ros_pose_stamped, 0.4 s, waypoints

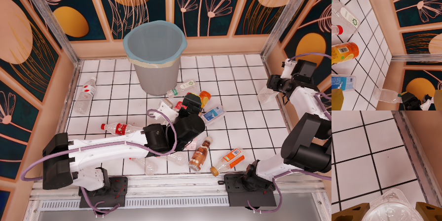R 404 -472 169, 69 -19 -69, -27 -96 0, 38. L 237 -53 268, 89 -31 -34, 25 -31 92, 79. Camera -107 26 855, 49 1 -87, -2 -100 -2
right_pose: {position: {x: 0.4036, y: -0.4718, z: 0.1690}, orientation: {x: 0.912, y: -0.123, z: 0.388, w: 0.054}}
right_gripper: {position: 0.0380}
left_pose: {position: {x: 0.2371, y: -0.0527, z: 0.2685}, orientation: {x: 0.714, y: 0.403, z: 0.379, w: 0.429}}
left_gripper: {position: 0.0792}

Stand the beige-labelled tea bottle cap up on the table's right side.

right_pose: {position: {x: 0.4065, y: -0.4729, z: 0.1602}, orientation: {x: 0.915, y: -0.122, z: 0.381, w: 0.051}}
right_gripper: {position: 0.0269}
left_pose: {position: {x: 0.2390, y: -0.0525, z: 0.2701}, orientation: {x: 0.704, y: 0.405, z: 0.391, w: 0.433}}
left_gripper: {position: 0.0802}
